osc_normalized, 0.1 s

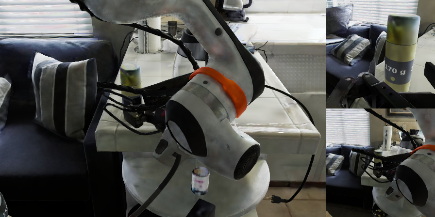R 376 -145 400, 46 88 -9, 89 -46 2, 74. Camera -187 -509 753, 77 41 -49, 47 -88 0

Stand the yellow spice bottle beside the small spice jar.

[-0.009, -0.016, 0.007, 0.000, 0.000, 0.000, -0.69]
